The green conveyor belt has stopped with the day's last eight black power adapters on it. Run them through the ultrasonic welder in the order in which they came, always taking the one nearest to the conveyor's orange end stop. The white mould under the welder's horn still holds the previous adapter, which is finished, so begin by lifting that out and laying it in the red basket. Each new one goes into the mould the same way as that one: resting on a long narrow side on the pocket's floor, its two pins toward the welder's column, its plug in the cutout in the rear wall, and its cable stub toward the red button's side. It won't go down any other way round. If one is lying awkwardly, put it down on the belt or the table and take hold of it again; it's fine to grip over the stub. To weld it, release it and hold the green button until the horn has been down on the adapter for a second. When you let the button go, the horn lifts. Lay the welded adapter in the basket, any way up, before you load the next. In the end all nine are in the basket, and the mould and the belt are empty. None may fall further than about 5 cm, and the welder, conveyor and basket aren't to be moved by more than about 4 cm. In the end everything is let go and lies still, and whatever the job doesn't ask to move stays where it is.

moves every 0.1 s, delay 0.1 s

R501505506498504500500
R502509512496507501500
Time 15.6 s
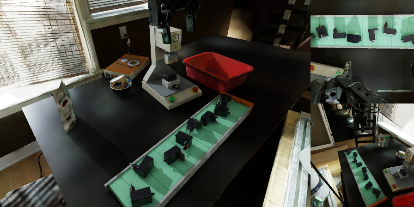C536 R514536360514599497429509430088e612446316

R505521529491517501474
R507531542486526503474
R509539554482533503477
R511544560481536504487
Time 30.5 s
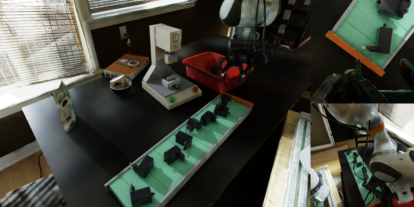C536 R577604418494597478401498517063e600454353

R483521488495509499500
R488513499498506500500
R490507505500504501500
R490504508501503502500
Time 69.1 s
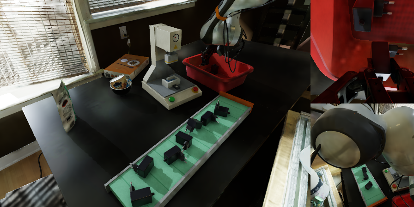C536 R573612514487587548417517447028e597494392

R500512511
R502516510
R503519511
R505522511
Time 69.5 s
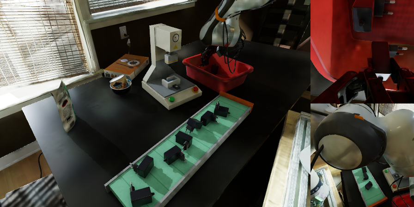C536 R573614514487587547417517447028e597495393

R507524512
R508524513
R508523514
R505519514
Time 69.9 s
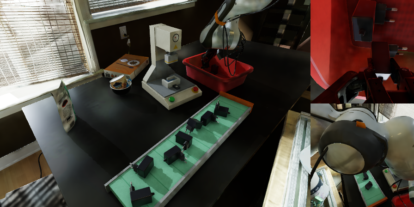C536 R575618514488588546417517447028e597498394

R503516514
R502512513502498500490
R501509513502498500490
R501508512502498500490
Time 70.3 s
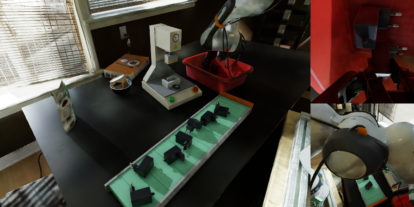C536 R575621515488588546417516447028e597500395

R501507511502498500490
R501507511502498500490
R501507510
R502507510
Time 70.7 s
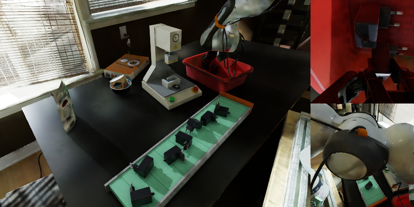C536 R575621516487587547417517447028e598502395

R502505508
R501503505
R499500502
R498498500
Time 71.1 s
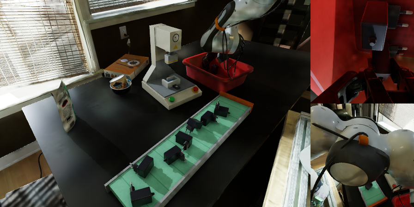C536 R576623518487587548418518446028e599504396

R498498499
R499498498
R500499497
R501499497
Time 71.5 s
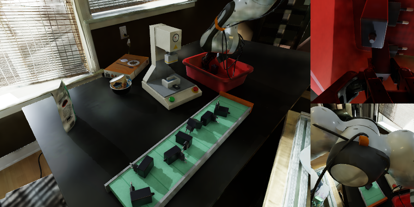C536 R575623518487587548418517446028e599504396

R501499497
R501499497
R501499497
R501499497
R501499497
R501499497
R501499497
R501499498
R500498498
R500498499
R500498499
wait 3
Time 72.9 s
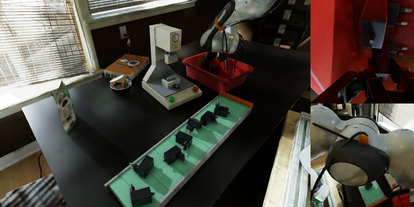C536 R575622518487587548418517446028e599503396

hold
hold
R499500501500500500514
R498499502500500500513
R498499502500500500513
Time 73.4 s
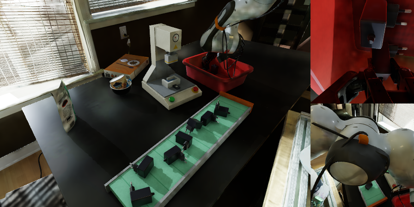C536 R575622518487587548418518446035e598503396

R499499502500500500506
R500496499
R501492497
R504482489
